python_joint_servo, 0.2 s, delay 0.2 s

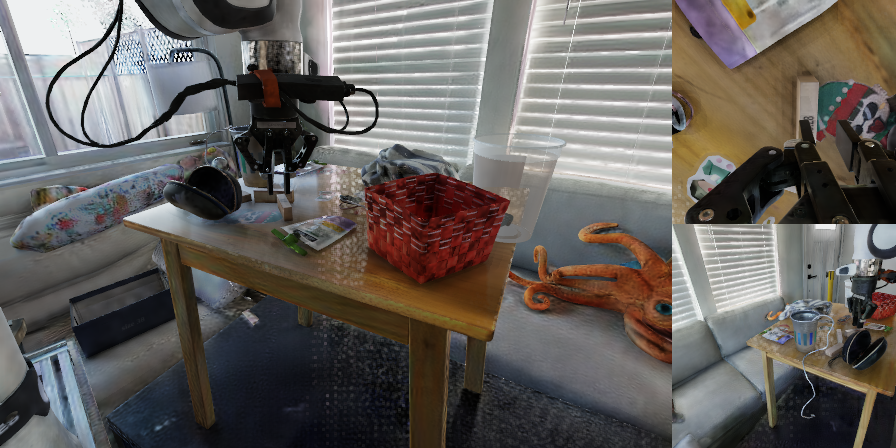R joints -2 -19 9 -142 5 123 -60, 420 62 53, -3 3 -100, -90 43 4, 24. Camera 102 -429 226, 62 68 -39, 73 -68 -2
arm.servo_j([-0.033, -0.334, 0.157, -2.485, 0.091, 2.144, -1.044])
arm.gripper.move(0.024)

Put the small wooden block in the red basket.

arm.servo_j([-0.036, -0.318, 0.170, -2.489, 0.057, 2.184, -1.016])
arm.gripper.move(0.025)
